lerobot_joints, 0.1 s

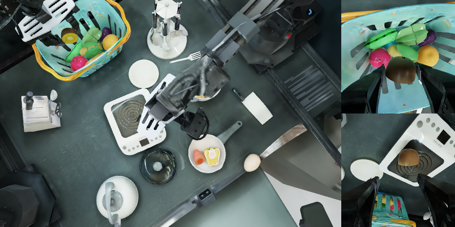R joints 10 18 -2 -15 72 -103, -3 -21 132, 22 8 -97, -44 90 -2, 56. L joints 38 27 -18 1 72 -54, 304 57 135, 9 -13 -99, -1 -99 13, 45. Camera -123 13 716, 13 -10 -99, -58 -81 1
{"right_j1.pos": 10.1, "right_j2.pos": 17.6, "right_j3.pos": -2.3, "right_j4.pos": -15.2, "right_j5.pos": 72.3, "right_j6.pos": -103.3, "right_grip.pos": 91, "left_j1.pos": 37.8, "left_j2.pos": 26.7, "left_j3.pos": -18.2, "left_j4.pos": 0.9, "left_j5.pos": 72.4, "left_j6.pos": -54.3, "left_grip.pos": 73}

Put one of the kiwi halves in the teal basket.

{"right_j1.pos": 7.9, "right_j2.pos": 21.7, "right_j3.pos": -8.0, "right_j4.pos": -13.6, "right_j5.pos": 72.0, "right_j6.pos": -107.5, "right_grip.pos": 100, "left_j1.pos": 38.1, "left_j2.pos": 29.2, "left_j3.pos": -13.0, "left_j4.pos": 1.3, "left_j5.pos": 65.9, "left_j6.pos": -53.8, "left_grip.pos": 41}
